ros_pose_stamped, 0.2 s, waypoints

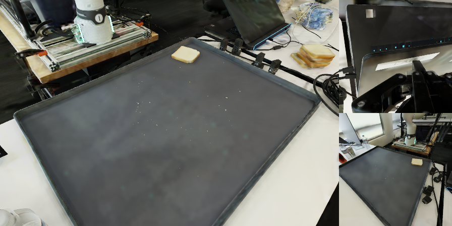R 316 550 195, 0 43 -90, -4 90 43, 1. Camera 893 -380 466, -50 48 -72, 67 74 3
pose: {position: {x: 0.3159, y: 0.5503, z: 0.1951}, orientation: {x: -0.019, y: 0.976, z: 0.219, w: 0.005}}
gripper: {position: 0.0006}

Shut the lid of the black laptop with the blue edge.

pose: {position: {x: 0.2840, y: 0.5429, z: 0.1640}, orientation: {x: -0.009, y: 0.976, z: 0.215, w: 0.001}}
gripper: {position: 0.0002}
